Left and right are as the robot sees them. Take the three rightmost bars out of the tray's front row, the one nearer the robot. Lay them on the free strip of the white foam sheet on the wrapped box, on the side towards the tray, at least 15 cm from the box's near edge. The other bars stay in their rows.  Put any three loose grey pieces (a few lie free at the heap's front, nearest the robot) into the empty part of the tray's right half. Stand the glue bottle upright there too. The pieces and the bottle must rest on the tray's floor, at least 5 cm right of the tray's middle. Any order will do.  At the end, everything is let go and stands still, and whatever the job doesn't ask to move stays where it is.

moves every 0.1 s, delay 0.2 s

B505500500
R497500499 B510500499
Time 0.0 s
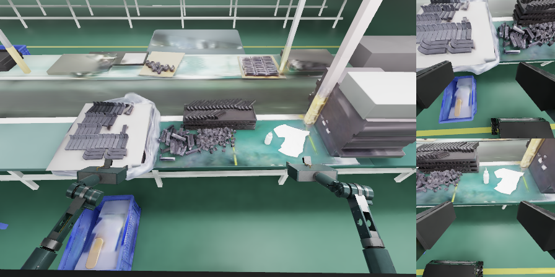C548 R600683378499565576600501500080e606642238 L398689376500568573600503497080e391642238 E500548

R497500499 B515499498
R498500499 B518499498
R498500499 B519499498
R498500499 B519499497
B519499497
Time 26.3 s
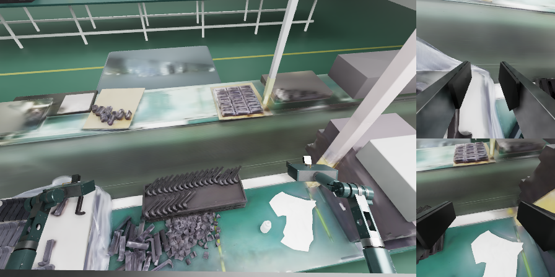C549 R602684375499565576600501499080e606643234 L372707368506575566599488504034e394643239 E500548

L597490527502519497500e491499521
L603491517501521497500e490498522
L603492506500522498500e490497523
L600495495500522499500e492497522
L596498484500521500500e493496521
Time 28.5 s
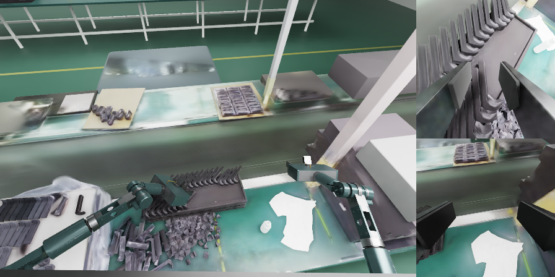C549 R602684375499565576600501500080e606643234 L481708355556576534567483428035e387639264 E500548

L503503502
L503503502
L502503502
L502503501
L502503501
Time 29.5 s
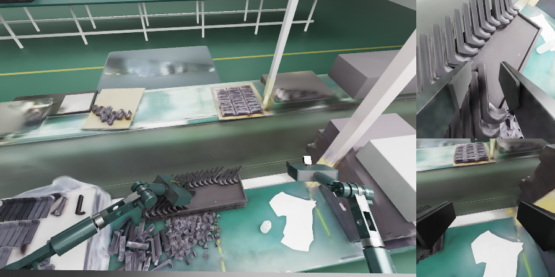C549 R602684375499565576600501500080e606643234 L483711356556576534567483428035e389639266 E500548

L502502501
hold
hold
hold
hold
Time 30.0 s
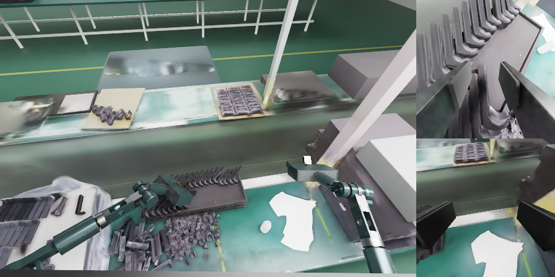C549 R602684375499565576600501500080e606643234 L484712357556576534567483428035e391639267 E500548

L504504502500499499500
L508508504
L509510504
L509508505
L507506504
L505504503
L503504502
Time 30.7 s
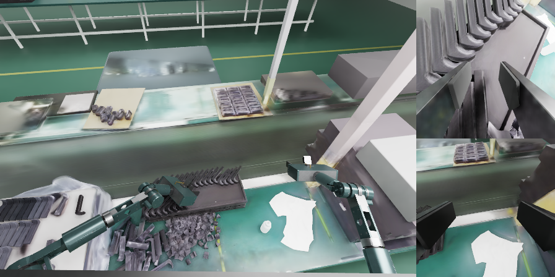C548 R602684375499565576600501500080e606643234 L488716359556575534567482428035e395638269 E500548

L502503501
L501501501500500500492
L501500500500500500492
L501500500500500500486
L500500500500500500487
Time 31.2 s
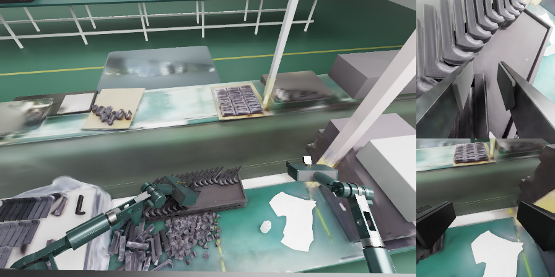C548 R602684375499565576600501500080e606643234 L489718359556575534567482428028e397638270 E500548

L500500500500500500495
hold
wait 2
L501499498
L503498497
L501504495
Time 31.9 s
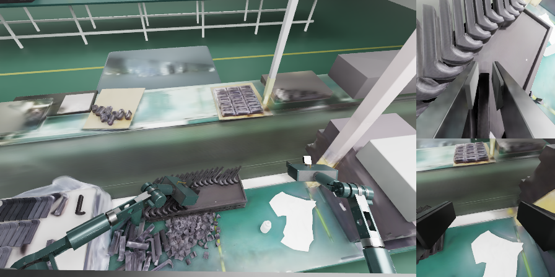C548 R602684375499565576600501500080e606643234 L489717360556575535567483428016e397638270 E500548

L498511493
L498508495
L499503498499500500493
L499501500500500500493
L500500500500500500491
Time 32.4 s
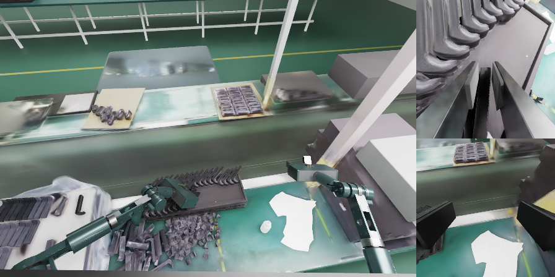C548 R602684375499565576600501500080e606643234 L489719357556575534567482428015e397639268 E500548

L500500499500500500495
L500500500500500500492
L500500500500500500495
L500500500500500500495
L500494500500500500495
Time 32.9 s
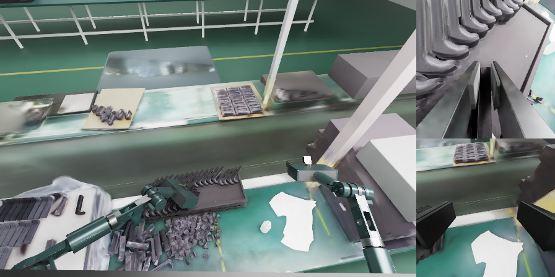C548 R602684375499565576600501500080e606643234 L490719357556575534567482428012e397639268 E500548

L500488500
L501485500
L500486500
L500488500
L500488500
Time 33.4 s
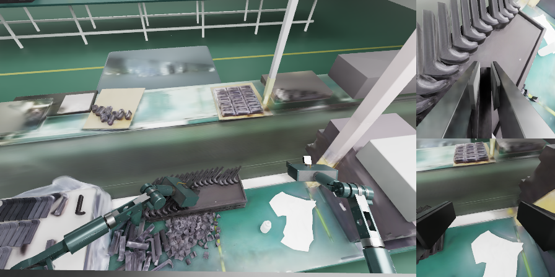C549 R602684375499565576600501500080e606643234 L490714357556575534567482428012e396639268 E500548

L500487500
L500486501
L500486500
L500489500
L500495500
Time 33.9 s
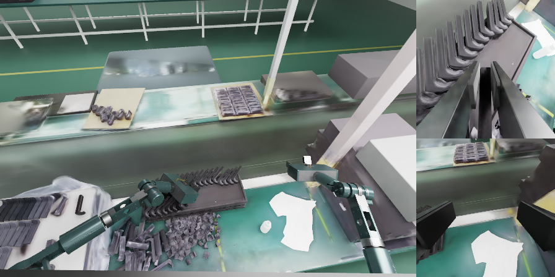C549 R602684375499565576600501500080e606643234 L490707357556575534567482428012e394639267 E500548

hold
hold
hold
L499499501500499499490e501501498
L494496505500497498490e502502495
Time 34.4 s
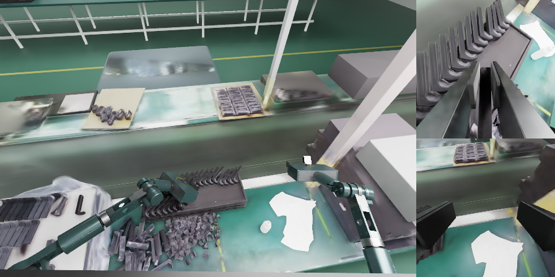C549 R602684375499565576600501500080e606643234 L490706357556575534567482428012e394639266 E500548

L487493511500494497490e503503491
L480490517500492496490e505504486
L470489520500490495490e506505481
L460490520501487494490e506506477
L448493520501484495490e508506472
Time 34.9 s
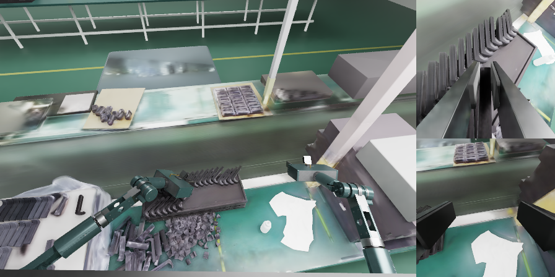C549 R602684375499565576600501499080e606643234 L482702363556572540573479435012e395640262 E500548

L435497516500483496490e510505469
L423500511500482497490e511504468
L413505502500480498490e512503465
L407509491500480500490e513501464
L400512480499480502490e514500463
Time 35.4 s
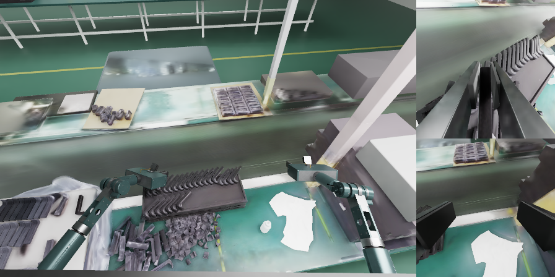C549 R602684375499565576600501499080e606643234 L449700372547567557588474459012e400643246 E500548

L398514468498480504490e515498465
L401514458498481505490e515496466
L406513450497482506490e514495469
L411511444496484507490e514494471
L425508444496486507490e512494476
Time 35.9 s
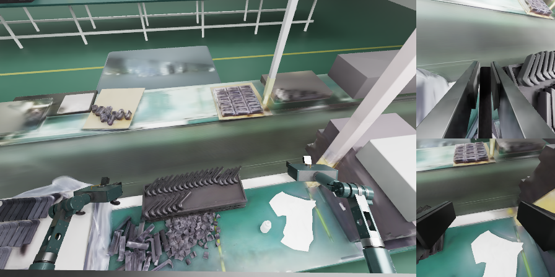C549 R602684375499565576600501499080e606643234 L396706359519571568598479494012e406642228 E500548

L436504447496488506490e511494479
L449502453496491505490e509495483
L463501464497493505490e507496488
L479500478498496503490e505497492
L493500492e502499497
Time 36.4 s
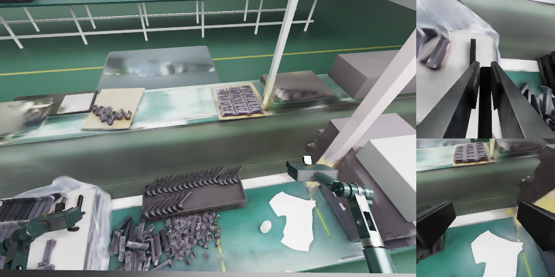C549 R602684375499565576600501499080e606643234 L358709331494576565598492518012e412640216 E500548

L498500499
hold
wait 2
L500506500
L500512500
L500514500e486500492
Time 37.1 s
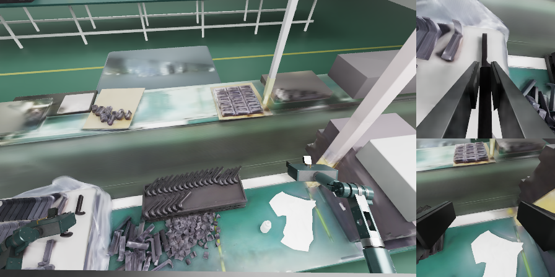C549 R602684375499565576600501499080e606643234 L356710329493577564598493520012e412639214 E500548

L500514500e483499490
L501512499
L500512499
L500513499
L500514500e486499495
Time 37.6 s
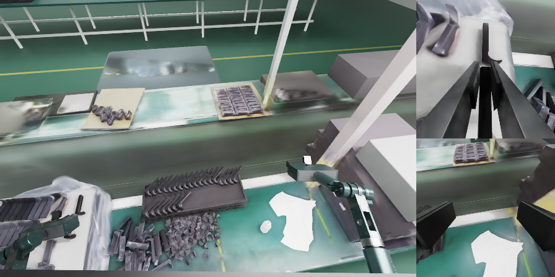C549 R602684375499565576600501499080e606643234 L356717328493577564598493520012e407639213 E500548

L500514500e484499494
L501511499
L500506499500500500523
L500501500500500500523
L499500500500500500510
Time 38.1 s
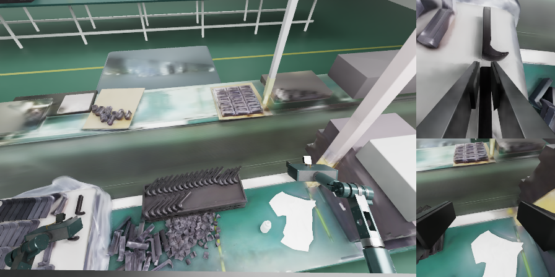C549 R602684375499565576600501500080e606643234 L356723329493577564598493520025e403639212 E500548

hold
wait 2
L500494500
L500488500
L500486500
L500486500e493497491
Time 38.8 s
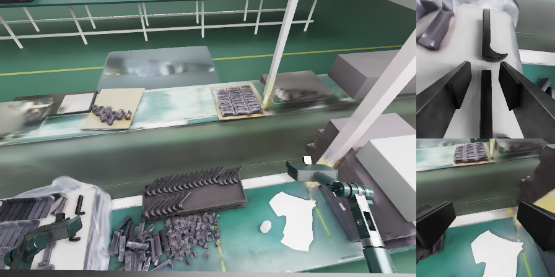C549 R602684375499565576600501500080e606643234 L356720329493576564598493519035e403639211 E500548

L500488500e491497491
L500489499
L500487499
L500486500
L500486500
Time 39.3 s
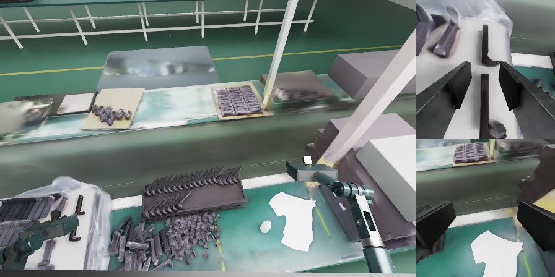C549 R602684375499565576600501500080e606643234 L356713329493576564598493519035e401638209 E500548

L500488500e492497493
L500494500e491498494
hold
hold
hold
